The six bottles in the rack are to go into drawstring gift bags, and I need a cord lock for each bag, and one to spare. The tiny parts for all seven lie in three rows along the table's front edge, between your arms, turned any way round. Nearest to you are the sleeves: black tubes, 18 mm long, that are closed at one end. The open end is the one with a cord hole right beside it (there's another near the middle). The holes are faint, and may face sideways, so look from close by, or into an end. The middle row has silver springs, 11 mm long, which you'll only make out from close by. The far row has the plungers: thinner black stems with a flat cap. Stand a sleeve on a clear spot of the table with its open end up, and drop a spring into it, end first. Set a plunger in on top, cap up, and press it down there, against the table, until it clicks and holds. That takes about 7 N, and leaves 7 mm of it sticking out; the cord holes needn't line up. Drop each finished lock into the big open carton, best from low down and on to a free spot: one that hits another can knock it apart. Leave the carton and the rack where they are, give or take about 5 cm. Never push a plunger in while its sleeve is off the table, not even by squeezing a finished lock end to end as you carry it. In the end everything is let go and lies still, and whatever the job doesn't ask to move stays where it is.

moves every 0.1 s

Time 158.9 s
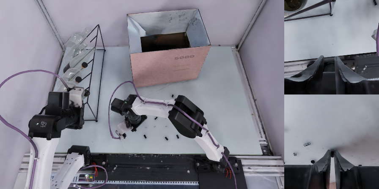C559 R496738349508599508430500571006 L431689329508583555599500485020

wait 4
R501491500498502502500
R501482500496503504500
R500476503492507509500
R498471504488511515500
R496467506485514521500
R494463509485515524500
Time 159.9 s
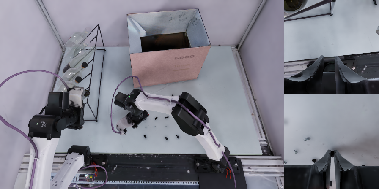C559 R497737350502600499434502575006 L431689329508583555599500485020

R492462508486515526500
R491465506487515527500
R492469506487515527500
R491471508487515528500
R490471512489515529500
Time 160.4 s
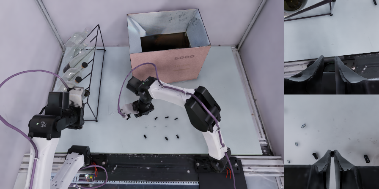C559 R499730354474596485450500586006 L431689329508583555599500485020

R489471514490515530500
R488469515491514531500
R486468516492513532500
R486467518494513534500
R486467519496512534500
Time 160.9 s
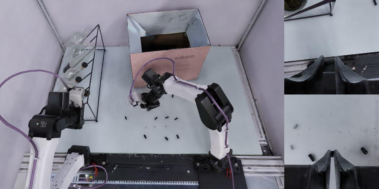C559 R501728359447583483467498594006 L431689329508583555599500485020

R486465520498512535500
R484462522499511536500
R484460523501511536500
R484459524503510537500
R485457523505509537500
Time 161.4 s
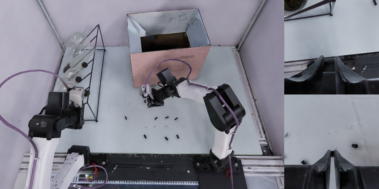C559 R501726365422562492485494599006 L431689329508583555599500485020

R486454523507508537500
R488454520507508537500
R491454517507508537500
R494462510503508532500
R496467507501507527500
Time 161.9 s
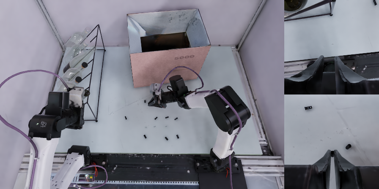C559 R502725367408538504501493600006 L431689329508583555599500485020

R496471506501505522500
R496478505500503518500
R497486504499502514500
R498489504498502511500
R499488504499501509500
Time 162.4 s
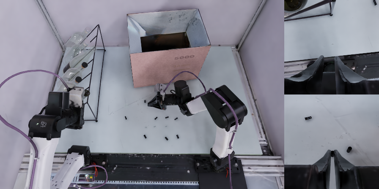C559 R502724366403523509509498600006 L431689329508583555599500485020

R500488504500501507505
R500491503499500506500
R501495502498500505500
R501496502498500504500
R501494502500500504500
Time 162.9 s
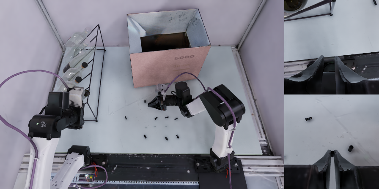C559 R502725366403521510511501599006 L431689329508583555599500485020

R500490503501500504500
R499489504502500504500
R499489505501500504500
R500490505501500504500
R500491504501499503500
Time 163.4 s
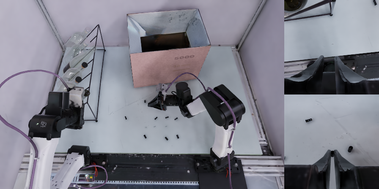C559 R502724366402519511511501599006 L431689329508583555599500485020

R499493503
R499496501
R498497501
R498497502
R498498503
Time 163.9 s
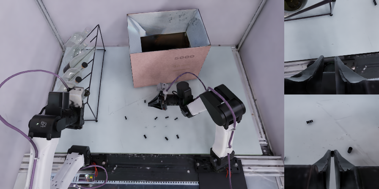C559 R502723366402518510510501599006 L431689329508583555599500485020

R499498503
R499499503
hold
hold
hold
R497499509500501500490
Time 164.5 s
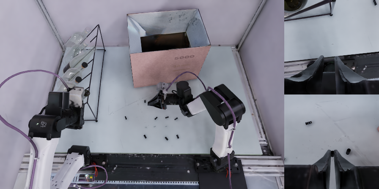C559 R502723367402517510510500599006 L431689329508583555599500485020

R494498515
R493499516
R494501514499502499494
R496505511498502498494
R497505511498502498494
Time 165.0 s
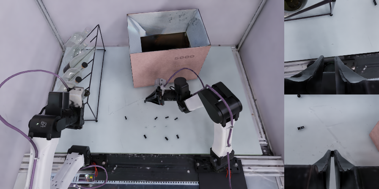C559 R499721373402516510510498599006 L431689329508583555599500485020

R497505512498503498494
R498505510498503498494
R499508508498503498494
R500511506498503498494
R501512505498503498494
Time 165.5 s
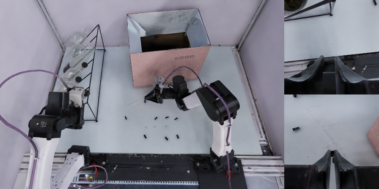C559 R498723375402517510510500599006 L431689329508583555599500485020

R501509504499503498494
R501504505
R501500505
R501500504
R501501504
R501501504
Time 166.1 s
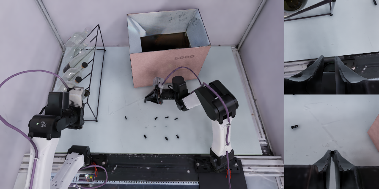C559 R498724376402518511511500599006 L431689329508583555599500485020

R501501503
R501500502
hold
hold
hold
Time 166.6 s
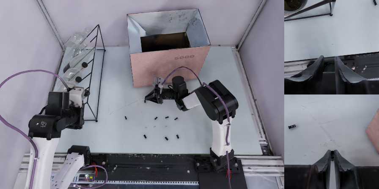C559 R498725376403519513513500599006 L431689329508583555599500485020

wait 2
R500502498
R500505497500498501494
R500505497
R500507498
R499510497
R499509497
R499509497
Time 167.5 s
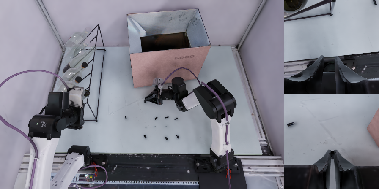C559 R498728376403519513513501599006 L431689329508583555599500485020

R499507497
R499505497
R499503496
R499502496
R499501496
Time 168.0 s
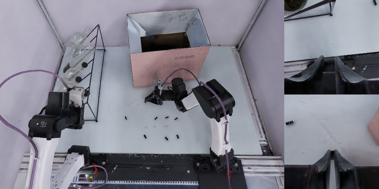C559 R498728377403519513513501599006 L431689329508583555599500485020

R500502496
R500502496
R500502496
R500502496
R500502496
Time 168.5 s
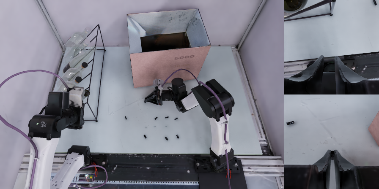C559 R498728376402518512512500599006 L431689329508583555599500485020

R501502497
R501502498
R501503498
R501503499
R501502499
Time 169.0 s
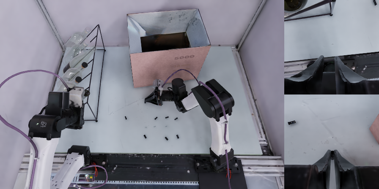C559 R498729376402518511511500599006 L431689329508583555599500485020

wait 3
R503514496495501497494
R506526493491502494494
R509536488486503492494
R512547484481504489494
R515554480478504487494
R517560477475505485494
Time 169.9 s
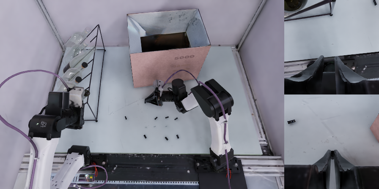C559 R498730375402518511511500599006 L431689329508583555599500485020

R517558477475505485494
R517555477476504486494
R512539484483503490494
R507524491489502494494
R502511496495501497494
R499498502501500500494
R500499502500501500514
R500500502500501500514
R500500502500501500513
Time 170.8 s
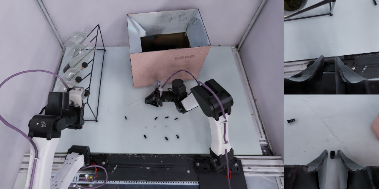C559 R498730375402518511511500599019 L431689329508583555599500485020

hold
hold
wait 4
R499503502500501497500
R499506502500501495500
R499508501499500493500
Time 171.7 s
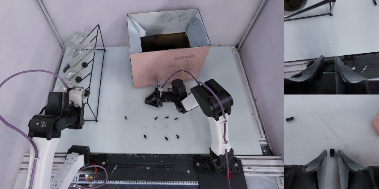C559 R499732375403520512513502599020 L431689329508583555599500485020

R499504503501500495500
R497499503502500497500
R495493505504499499500
R495492505504499499500
R495492505504499499500
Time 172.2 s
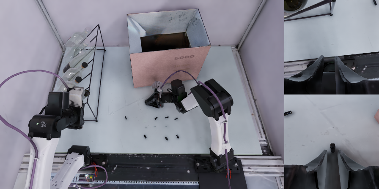C559 R500734375404524512513503599020 L431689329508583555599500485020

R495492504503499500500
R496492503
R496492501
R497492501
R498493501
